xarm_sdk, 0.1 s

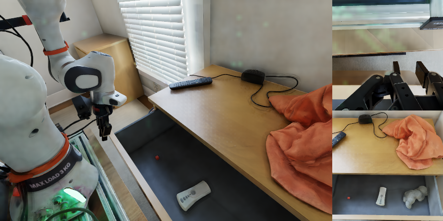R 134 201 -43, -38 0 -93, 2 100 -1, 31. Camera 123 -396 432, 40 68 -61, 79 -60 -16
arm.set_servo_cartesian([134.5, 200.8, -42.8, -179.6, -22.3, 178.5])
arm.set_gripper_position(297)

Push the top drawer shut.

arm.set_servo_cartesian([155.3, 202.5, -52.2, -179.7, -21.0, 178.3])
arm.set_gripper_position(291)
